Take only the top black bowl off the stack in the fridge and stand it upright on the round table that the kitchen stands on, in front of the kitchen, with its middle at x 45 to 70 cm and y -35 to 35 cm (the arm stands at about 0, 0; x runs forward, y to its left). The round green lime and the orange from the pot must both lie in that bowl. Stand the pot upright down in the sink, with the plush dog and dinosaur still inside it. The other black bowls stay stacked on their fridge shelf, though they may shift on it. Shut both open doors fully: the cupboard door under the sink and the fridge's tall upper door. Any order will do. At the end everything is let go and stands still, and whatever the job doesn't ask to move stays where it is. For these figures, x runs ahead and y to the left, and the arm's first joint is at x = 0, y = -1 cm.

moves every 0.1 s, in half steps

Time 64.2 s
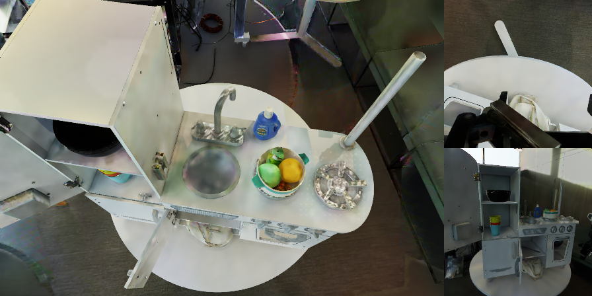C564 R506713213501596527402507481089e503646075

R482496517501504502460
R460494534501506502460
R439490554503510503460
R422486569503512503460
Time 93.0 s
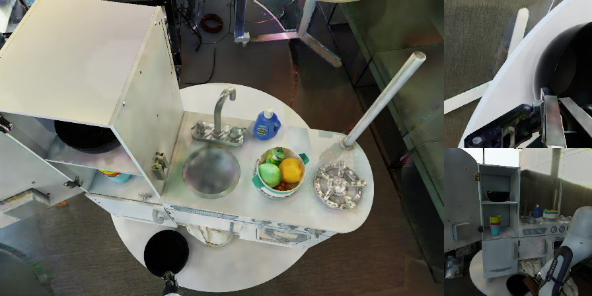C564 R456787261484585551470447579003e489646182

R483500492503500505522
R483500492503500505520
R482498490503500505511
R485498491
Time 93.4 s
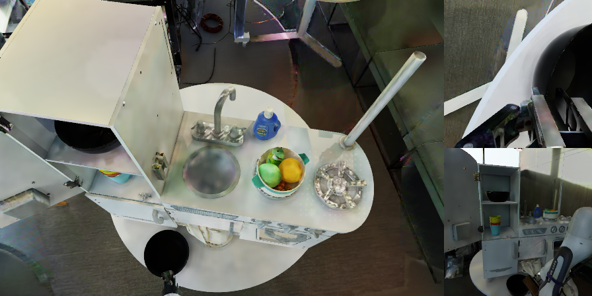C564 R455787261483584551471446579024e488647183

R490500492
R496500491
R498498492
R501498493
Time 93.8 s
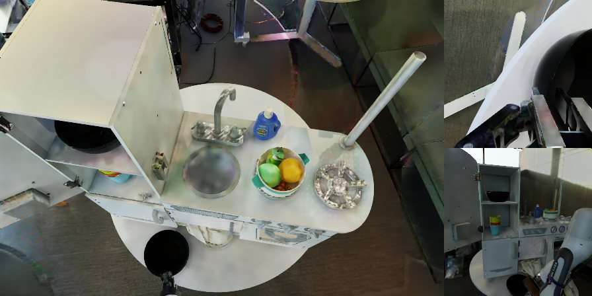C564 R454788260482584552472445579024e488647183

R500496496
R499496498
R499496498
R500496500
R500496500
R502496499
R502496499
R503496501
R502496499
hold
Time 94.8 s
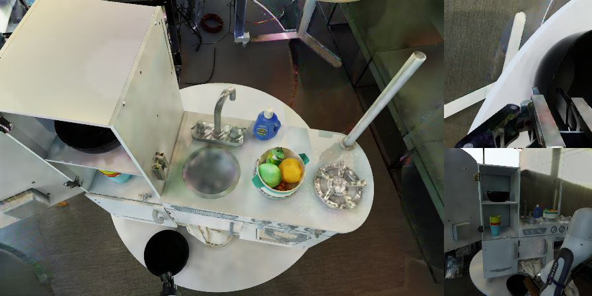C564 R453787260482584552472445579024e488647183

hold
hold
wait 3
R505480487
R512458473
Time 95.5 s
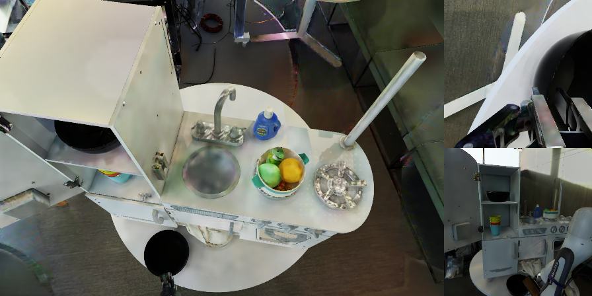C564 R454786259482584552472445579024e489645181

R529418467500494496500
R543386465501490488500
R561362480502482479500
R575352496504474470500
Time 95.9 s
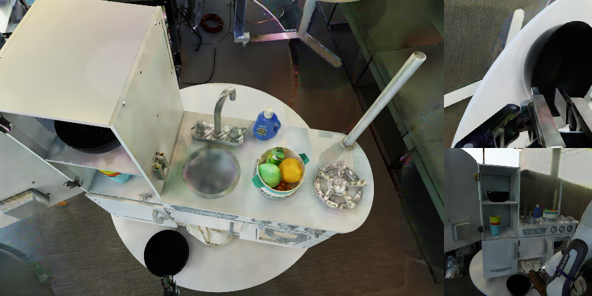C564 R459773257483584552466445577024e492636167

R585348507506468464500
R588350514507466462500
R584354514506466464500
R583360517507466462500
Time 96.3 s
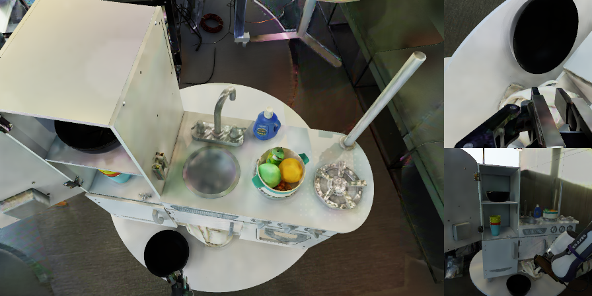C564 R471751260489584553447450568024e495628144

R586360520504468461500
R582360524503470463500
R578358530502476466500
R578356535502478471500
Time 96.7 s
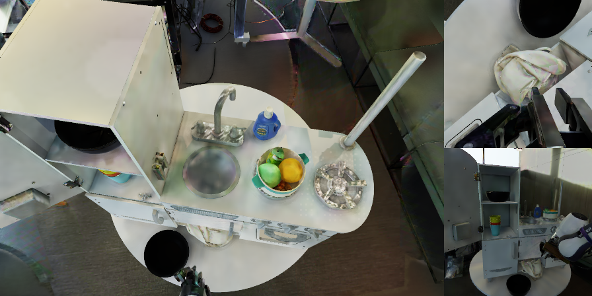C564 R483731262498584554432459560024e495626127

R580358536501484473500
R581360537497486475500
R580360540496490478500
R581360542494492478500
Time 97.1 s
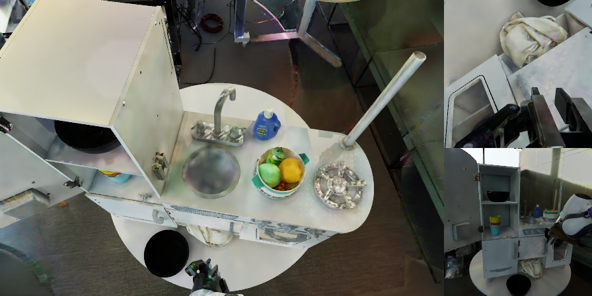C564 R495710266505584554425467558024e494627118

R581362546494494478500
R583364550494494478500
R586368557494494478500
R590372562494494478500
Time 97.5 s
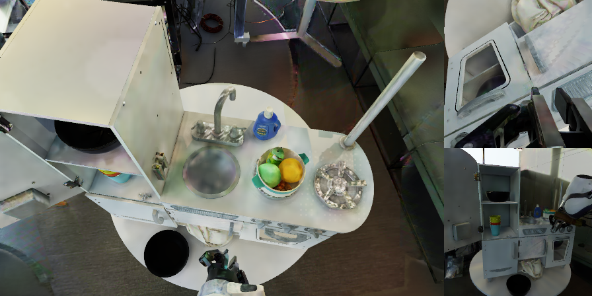C564 R507690270514584553423475559024e494627118

R594380575493494479500
R597390587493494479500
R603402604491494480500
R606412616491494480500
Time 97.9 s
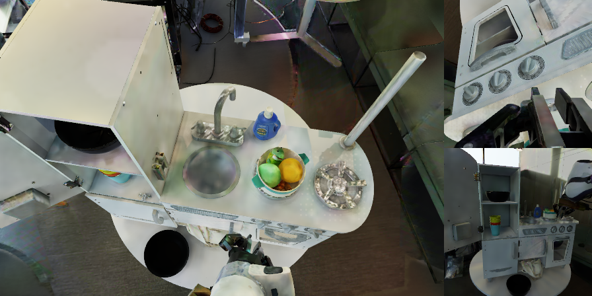C564 R521672277522582552421484559024e496626124

R598432618492494482500
R589450616492494484500
R579462609491494486500
R559476590493494490500
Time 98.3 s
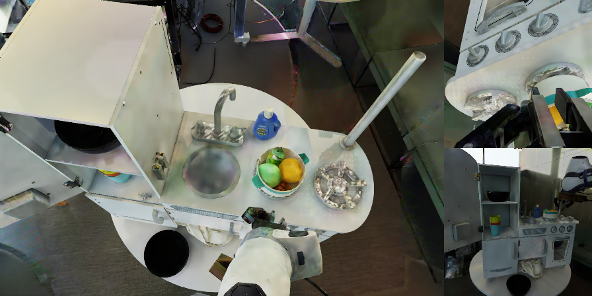C564 R533664288528582550420490560024e500626137

R559476585493494490500
R557476581495494489500
R558476579495494489500
R554480574495494489500
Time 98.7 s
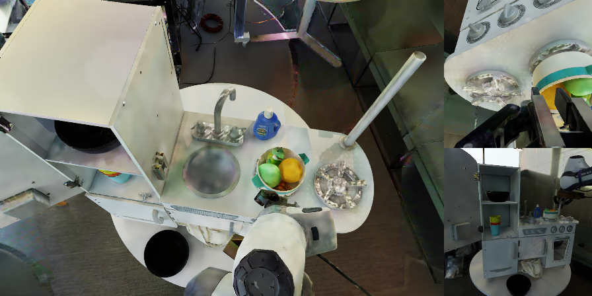C564 R539660295531581550420493560024e502627146

R545486565494494492500
R538490558494494492500
R533492553494494492500
R531494548494494492500
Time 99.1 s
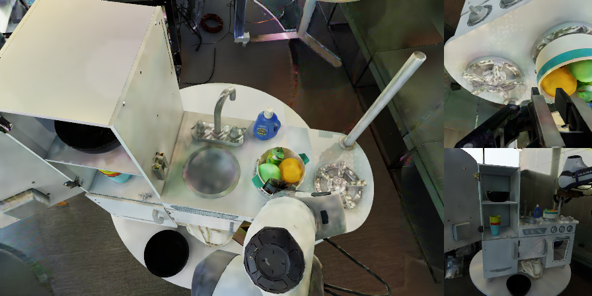C564 R544657301533581549420496560024e505629153

R529496544495494494500
R526496541495494494500
R527498538495494494500
R527498538495494494500
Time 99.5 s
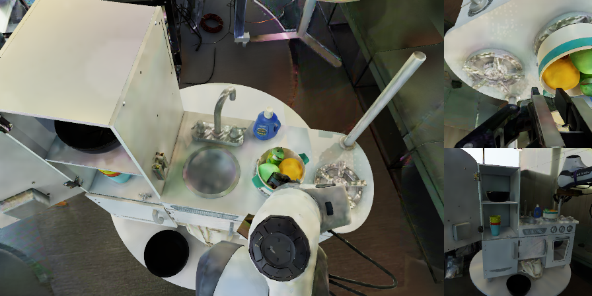C564 R546656303534581549420497560024e506630156

R523500536495494494500
R520502533495494494500
R515506528496494495500
R514506525496494495500
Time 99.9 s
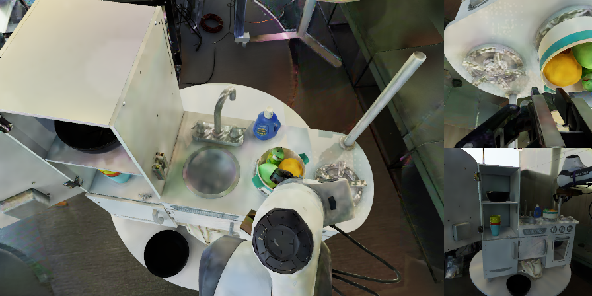C564 R547655305534580549420498560024e507631158

R513508523496494495500
R512508521496494495500
R509506520498496496500
R505504515
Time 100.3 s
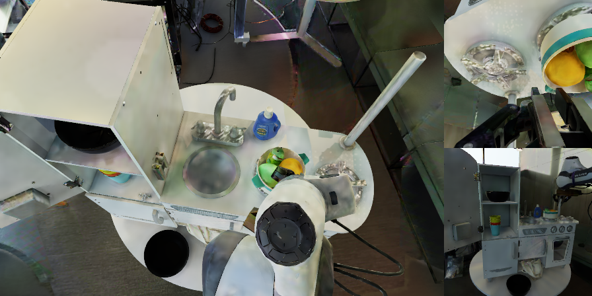C564 R549656307534581548419499559024e507632160

R502500510
R497496503
R496496500
R497498497
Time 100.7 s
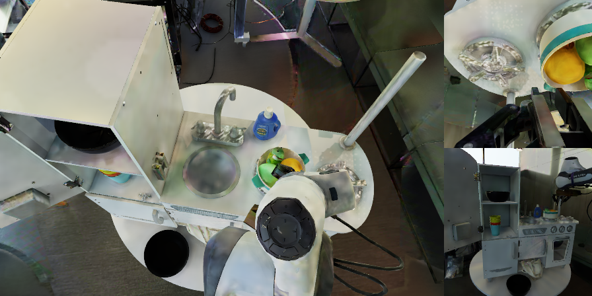C564 R549656308534580548418500558024e508633162

R498500496
R500500496
R500502496
R500500496
R500500496
R497500495
R497502495
R497502495
R497502495
R497502495
R498502496
R498502496
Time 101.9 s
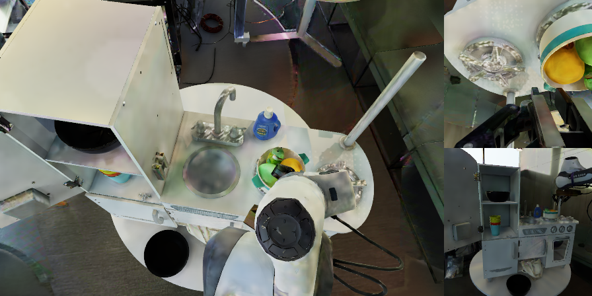C564 R549656308534580548418500558024e508633161

hold
hold
hold
hold
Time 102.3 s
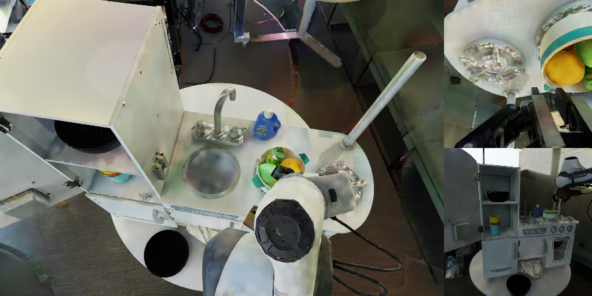C564 R549656308534581548418500558024e507633161

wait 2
R502516504495504504500
R503532507490508507500
R504550514487510510500
R506560522485512511500
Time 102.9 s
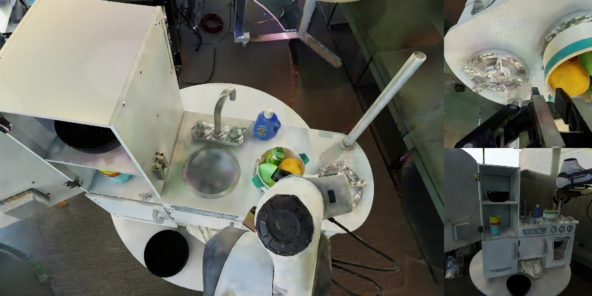C564 R549661306534584543421501561024e508633162

R507556530489510509500
R509548533494506507500
R509540533498504505500
R510534531
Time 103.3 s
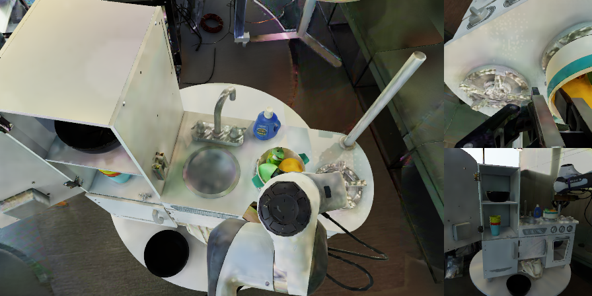C564 R550669307533586538423502563024e509635166

R510530531
R510530531
R509524529
R507516525
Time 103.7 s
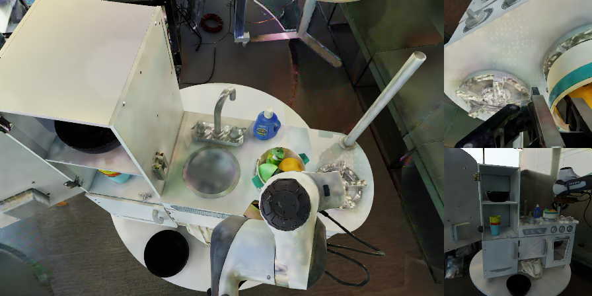C564 R551673309533587537423502564024e509636167

R506508522
R503504521
R503502521
R504502518503498501476
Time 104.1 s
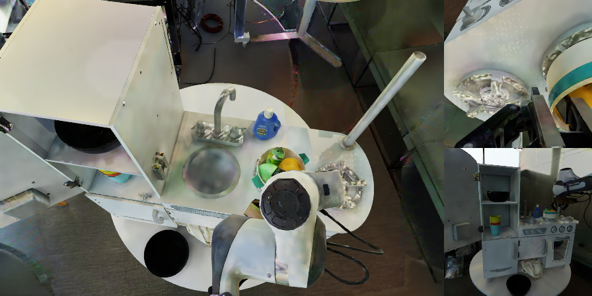C564 R551674310533587538423501564023e509636168

R502502514503498501476
R501500511501498502478
R501498506500500500488
R499496503500500500495
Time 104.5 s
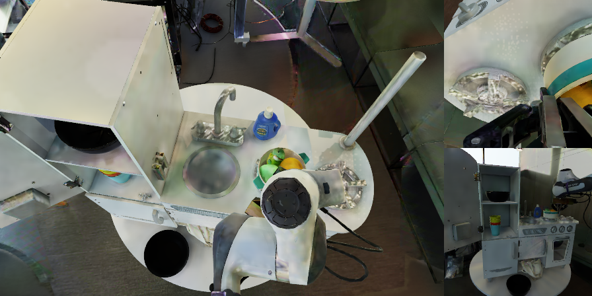C564 R552674311533586539423500564005e510637169

R498498501500500500495
hold
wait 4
R501488497
R501478497
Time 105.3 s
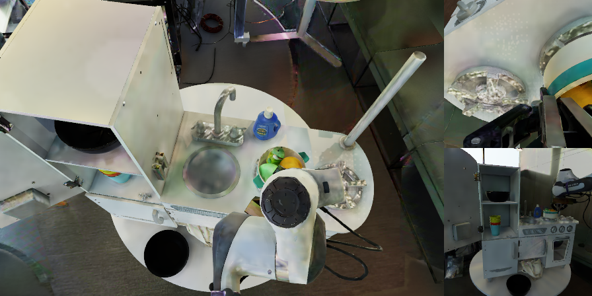C564 R551673312533586539423500564005e510637169

R501470497
R499468498
R499478498
R499490498
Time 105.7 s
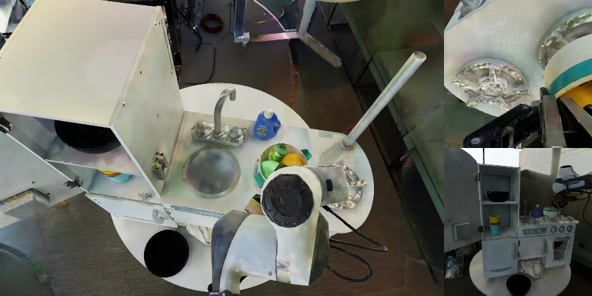C564 R551669312533586540423500564005e510637169

hold
hold
hold
hold
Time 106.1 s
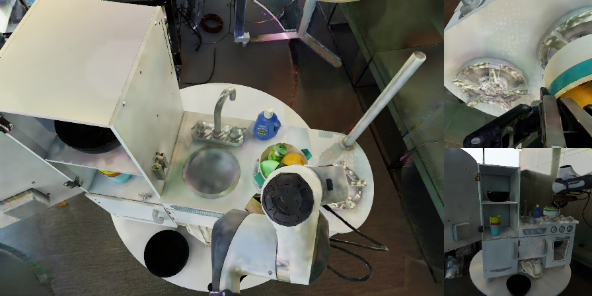C564 R551669312533586539424500564005e510637170

hold
hold
hold
hold
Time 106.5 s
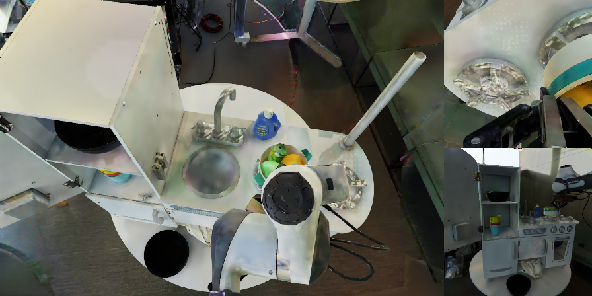C564 R552669311533586539423501564005e510637170

hold
hold
hold
hold
R489500505500492500496
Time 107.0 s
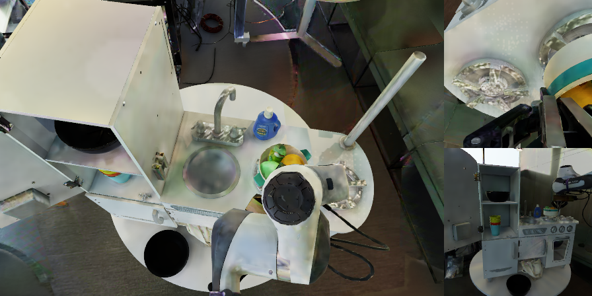C564 R551669312533586539423501563005e510637170

R479500507500484500496
R458498515500470500496
R443498520501460502496
R432496525503452501496
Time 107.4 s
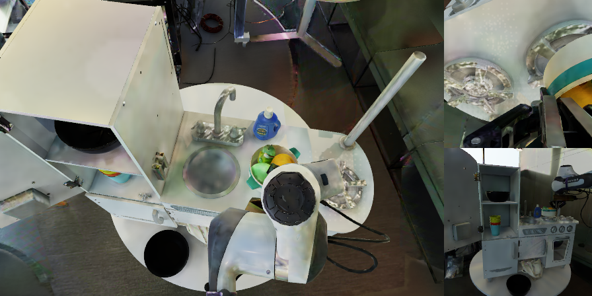C564 R545669313526587541414501551005e509637170

R428496526504448500496
R431498527504448500496
R431500527504448500496
R431504532504448500496
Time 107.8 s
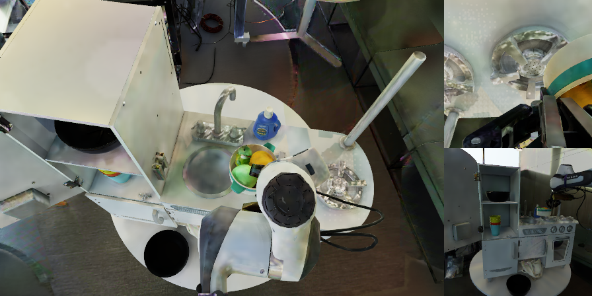C564 R533669317513588546404500526005e509637170

R429506537506446499496
R428508544506446499496
R427506551506446499496
R426506559506448499496
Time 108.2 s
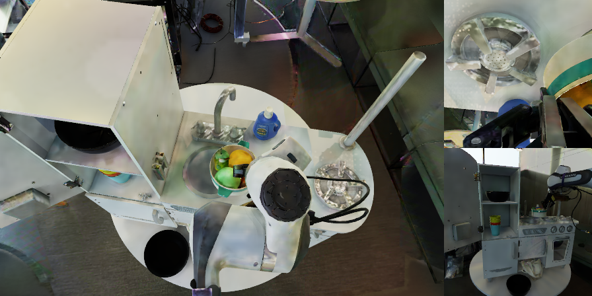C564 R521670322499587549400500498005e509639173

R425508561504448500496
R427508558503450501496
R429508557503450503496
R443510548503460503496
